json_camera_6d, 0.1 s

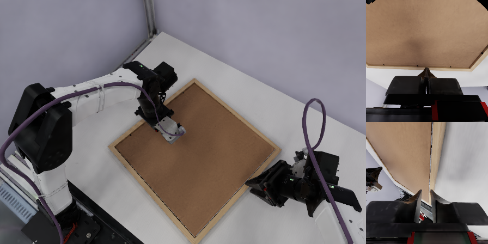R 203 184 678, -38 0 92, 55 80 22, 26. L -102 -9 790, 11 50 86, -72 63 -27, 0. Camera 756, 0 -45 -89
{"right": {"position": [0.203, 0.184, 0.678], "rotation": [0.740, -0.599, 0.306, 0.555, 0.801, 0.225], "gripper": 0.026}, "left": {"position": [-0.102, -0.009, 0.790], "rotation": [0.681, 0.595, -0.427, -0.724, 0.633, -0.274], "gripper": 0.000}}

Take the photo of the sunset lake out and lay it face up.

{"right": {"position": [0.197, 0.180, 0.687], "rotation": [0.741, -0.603, 0.295, 0.554, 0.798, 0.237], "gripper": 0.026}, "left": {"position": [-0.104, -0.012, 0.797], "rotation": [0.661, 0.598, -0.454, -0.740, 0.620, -0.260], "gripper": 0.000}}
